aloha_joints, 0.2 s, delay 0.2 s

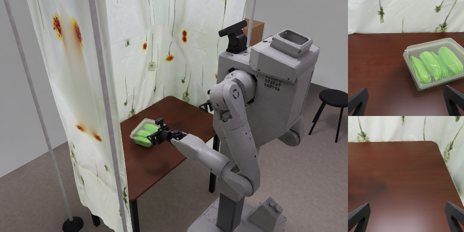R joints 32 -3 -3 126 -4 -28 1, 435 -244 191, 91 0 -40, 0 -100 -1, 89. L joints -31 4 2 -126 5 26 1, 445 238 207, 93 -3 -36, -3 -100 0, 89. Torso joints -228. Base. Head 0 31. Camera -604 1225 1317, 55 -61 -56, -74 -67 0
[-0.544, 0.077, 0.035, -2.199, 0.082, 0.453, 0.013, 0.99, 0.557, -0.048, -0.048, 2.193, -0.073, -0.483, 0.009, 0.99, -0.228, 0.000, 0.000, 0.000, 0.000, 0.543]

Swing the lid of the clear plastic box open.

[-0.544, 0.077, 0.035, -2.199, 0.082, 0.453, 0.013, 0.99, 0.557, -0.048, -0.048, 2.193, -0.073, -0.483, 0.009, 0.99, -0.228, 0.017, 0.001, -0.006, 0.000, 0.543]
